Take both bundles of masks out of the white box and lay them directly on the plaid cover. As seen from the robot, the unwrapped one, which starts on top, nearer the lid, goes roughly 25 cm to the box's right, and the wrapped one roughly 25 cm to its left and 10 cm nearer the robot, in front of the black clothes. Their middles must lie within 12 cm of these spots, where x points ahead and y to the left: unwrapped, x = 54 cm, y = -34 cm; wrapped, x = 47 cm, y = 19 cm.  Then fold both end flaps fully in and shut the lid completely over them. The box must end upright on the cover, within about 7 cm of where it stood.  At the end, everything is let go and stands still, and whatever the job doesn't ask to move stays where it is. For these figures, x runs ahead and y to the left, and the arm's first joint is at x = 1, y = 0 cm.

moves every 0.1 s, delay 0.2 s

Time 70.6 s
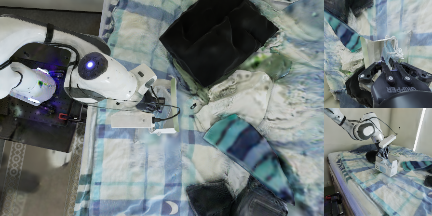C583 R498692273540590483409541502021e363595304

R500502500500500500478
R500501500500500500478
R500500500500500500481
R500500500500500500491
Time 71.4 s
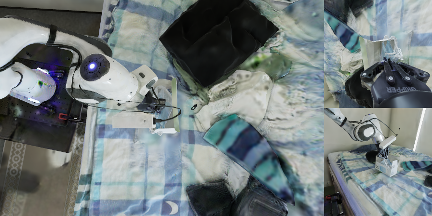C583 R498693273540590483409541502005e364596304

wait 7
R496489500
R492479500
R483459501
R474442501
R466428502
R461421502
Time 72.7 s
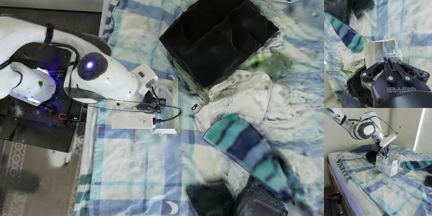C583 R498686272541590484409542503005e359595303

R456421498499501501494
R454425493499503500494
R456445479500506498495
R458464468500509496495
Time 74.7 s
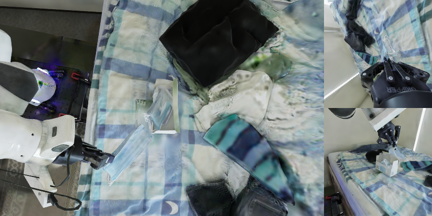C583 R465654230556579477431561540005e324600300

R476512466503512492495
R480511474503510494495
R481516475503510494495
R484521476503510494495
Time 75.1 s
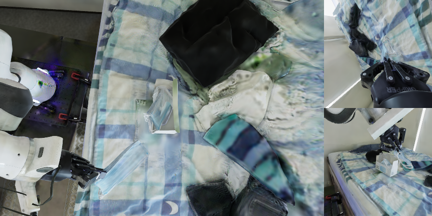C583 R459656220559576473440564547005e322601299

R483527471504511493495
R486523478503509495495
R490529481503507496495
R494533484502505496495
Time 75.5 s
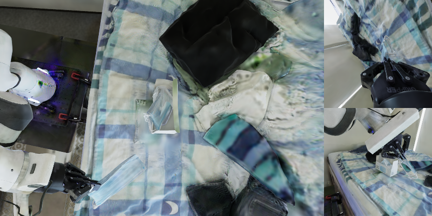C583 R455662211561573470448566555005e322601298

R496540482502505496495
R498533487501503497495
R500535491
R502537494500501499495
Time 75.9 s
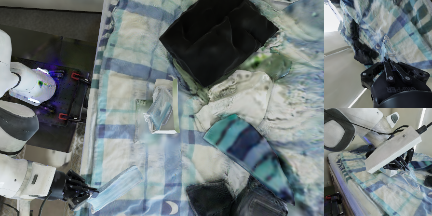C583 R452672204562572468454566559005e325601294

R503544494
R503536496
R503538497
R504539497
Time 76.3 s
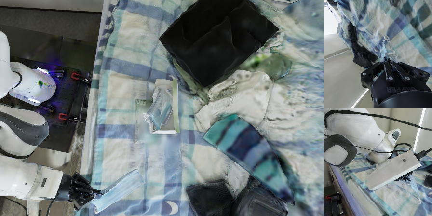C583 R453683201562571468455566560005e330601288

R505544498
R504536500
R505534501
R504530501
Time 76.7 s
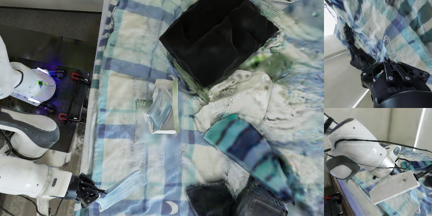C583 R453695199562571467455566560005e336601282

R504529501
R504527502
R504522502
R503515503
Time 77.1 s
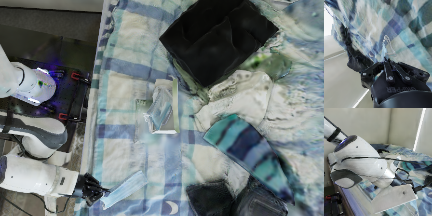C583 R454703198562571467455567560005e340603276

R503512504
R503510504
R503510505
R503510505
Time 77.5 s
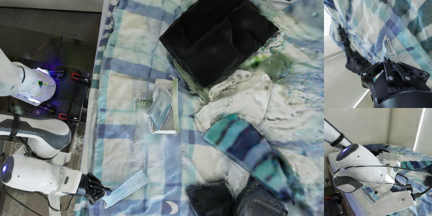C583 R454708198562571467455567560005e342604273

R503510505
R503511506
R503508506
R504506506
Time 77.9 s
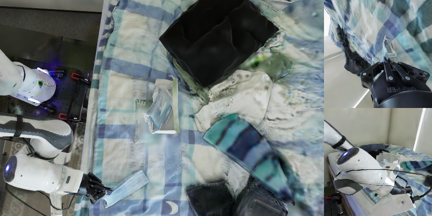C583 R454710197561571466455567559005e344605272

R504504507
R504503507
R503503507
R503503507502499498517
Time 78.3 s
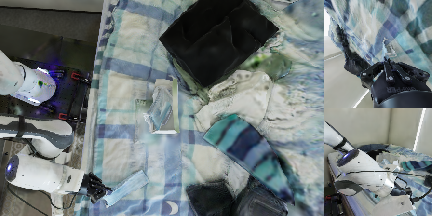C583 R454711197561571466455567559005e344605271

R503503506502499498517
R502502506501499498516
R501501503501500499507
hold
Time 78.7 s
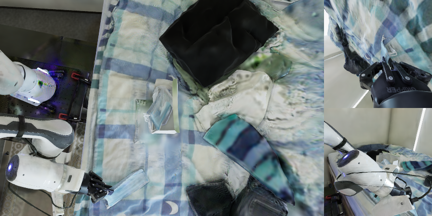C583 R455712199562571467455567560022e344605270

hold
hold
hold
hold
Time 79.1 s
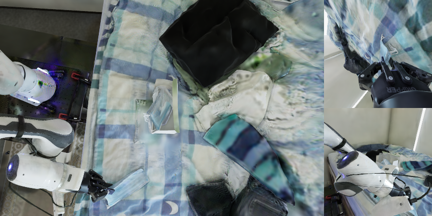C583 R455712199563571468456567560022e342606270

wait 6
R495502507
R489505514
R482499523499500500510
R477493530500500500510
R477472531499499501508
R480454529
R491449535496494504500
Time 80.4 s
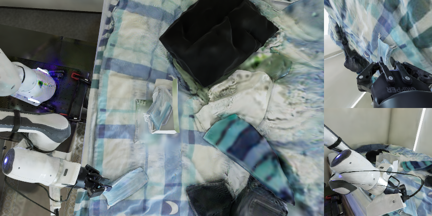C583 R451709205564570467457568559032e338604276

R500450540493490507500
R510463545490486508500
R515474546489484508500
R510486535493487506500
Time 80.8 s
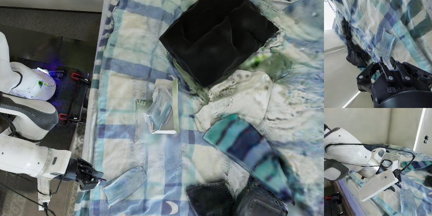C583 R452693215564570467449570550032e332600290

R510489534492487506500
R512488535491486506500
R508489529493488505500
R510489531492487506500
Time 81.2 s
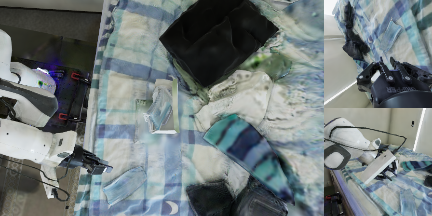C583 R458689225564570469439571534032e332598297

R511487533490486507500
R508488527491488506500
R510487529490487506500
R511486530489486507500
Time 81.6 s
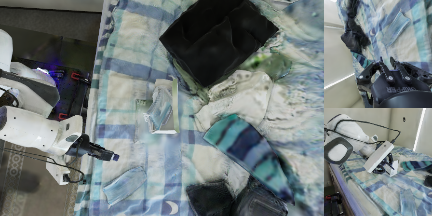C583 R464686235565570471432571519032e332598300

R508487524490488506500
R511487526490488506500
R512488528489488506500
R513489530489488507500
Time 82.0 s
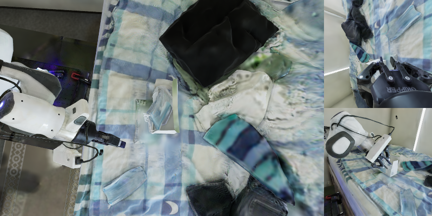C583 R469683244565571473427569504032e332598302

R515491533490490506500
R516493534491491506500
R516496535492493505500
R511498523495496504500
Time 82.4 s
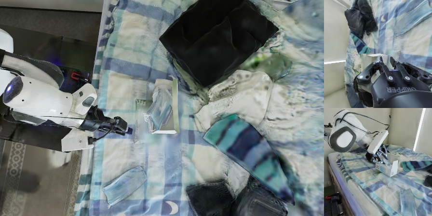C583 R474681256566571475425565487032e333597304

R510501520496499503500
R509503516497501502500
R510504517498501502500
R510504515e511498506
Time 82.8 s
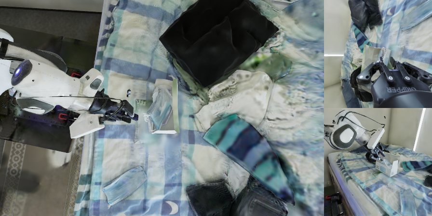C583 R478681266566571476424563480032e335596307

R509502512
R506501505
R505500503
R504500502
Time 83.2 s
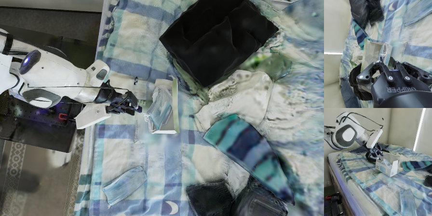C583 R481682272565572476424562479032e338596309

R504500502
R504500503
R504500503
R504499503
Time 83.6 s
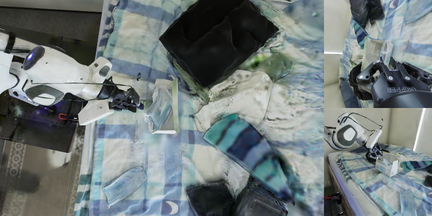C583 R482683274565572476424561480032e339596310

R503499500
R502498498
R502497496
R501497495
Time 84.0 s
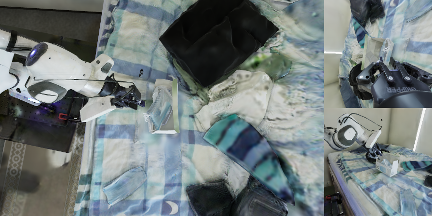C583 R483684276564573476424561480032e340595310

R501497495
R501497495
R501498496
R501499497
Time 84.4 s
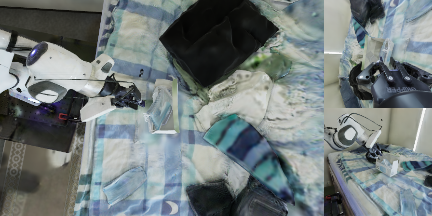C583 R483683275565572475424561480032e340595311

R500500499
hold
hold
hold
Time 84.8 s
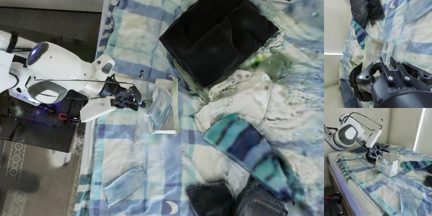C583 R483683275564572474424562480032e341595311

R506506495
R513512491
R519517489
R522520490
R522520492
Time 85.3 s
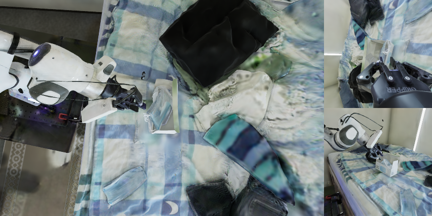C583 R485685273564572473423561481032e345595311

R520517493
R516511495
R514508497
R512505498
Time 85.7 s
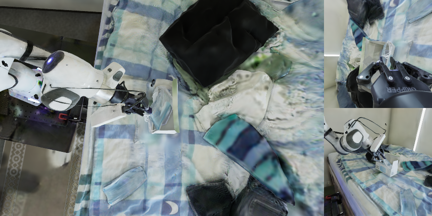C583 R489691270563573473422560481032e354595310

R510505499
R509505498
R509505498
R509505499
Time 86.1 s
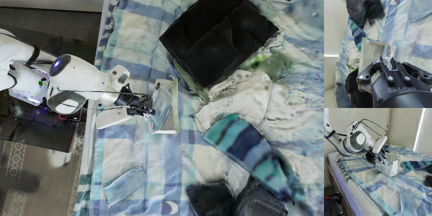C583 R492693270563573473422560481032e358595309

R507503500
R505501501
R504499501
R503498502
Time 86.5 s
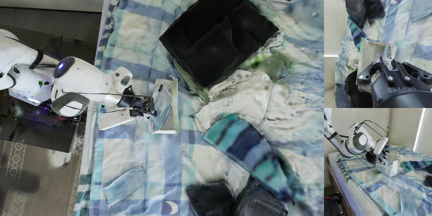C583 R493695269563573473422560481032e361595309

R502497502500499499468
R501498501500499499468
R501499501500499499471
R500499501500499500481
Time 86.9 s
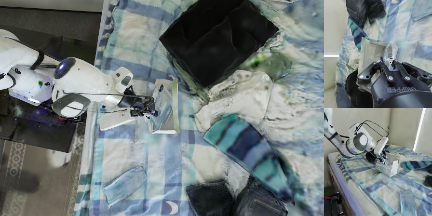C583 R494694269564572474423561481019e362595309

R500500500500500500490
R500500500500500500492
R500500500500500500493
R500500500500500500493
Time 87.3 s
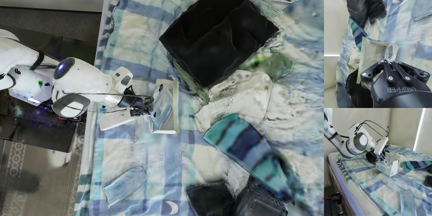C583 R494694269564572474423561480007e362595309

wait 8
R500489501
R500477501
R500458503
R497444504
R494441506
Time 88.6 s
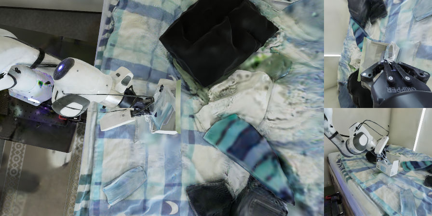C583 R496690269565572474424562481006e359595308

R491445506
R484456506
R479465506
R468473507
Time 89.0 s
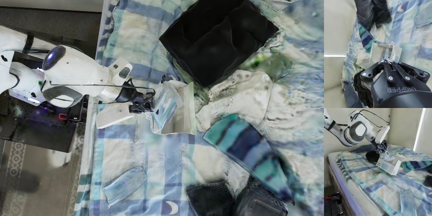C583 R496673270566570473425563480006e349595308

R458477509
R461485509
R458481523501499502493
R458475536502498502493
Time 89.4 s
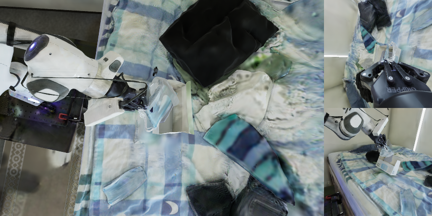C583 R490665270565570472424562480006e339596309

R464477548502498502493
R469481554502499502493
R474488555
R480496541
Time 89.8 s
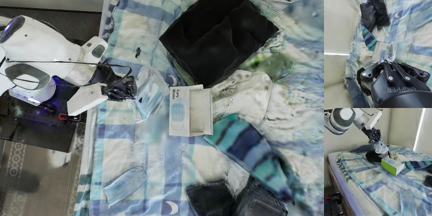C583 R483657280566570473425562479006e327599310

R481503539
R480508540502501502493
R478512545502500502493
R480511538
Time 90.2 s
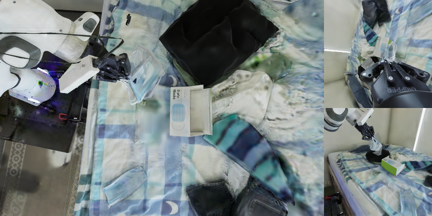C583 R480655292566570473425562478006e321601312

R479510538
R478510539502501502493
R477511545502502502493
R479509537
